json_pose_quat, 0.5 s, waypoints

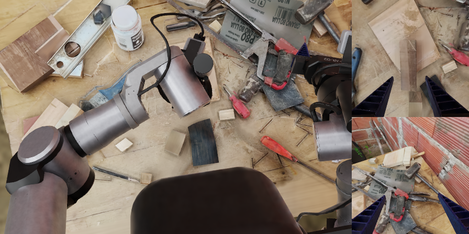R 394 -368 247, 78 -25 -57, -31 -95 -1, 103. L 394 -64 89, 22 -13 -97, -47 -88 1, 63. Camera 118 5 1117, 21 -3 -98, -16 -99 0
{"right": {"position": [0.394, -0.368, 0.247], "rotation": [0.070, 0.875, -0.140, 0.457], "gripper": 0.103}, "left": {"position": [0.394, -0.064, 0.089], "rotation": [0.034, 0.962, -0.242, 0.123], "gripper": 0.063}}

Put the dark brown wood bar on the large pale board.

{"right": {"rotation": [0.069, 0.875, -0.139, 0.458]}, "left": {"position": [0.406, -0.067, 0.047], "rotation": [0.033, 0.962, -0.243, 0.125], "gripper": 0.064}}
